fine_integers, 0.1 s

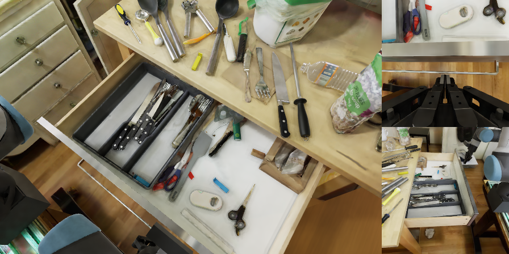R 202 -402 168, 28 15 -95, 7 -99 -13, 1. Camera 241 -459 833, 35 29 -89, 65 -76 0
20239,-40192,16793,-29701,-832,-4285,107

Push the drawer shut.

19715,-35172,14550,-29637,-1128,-8085,10
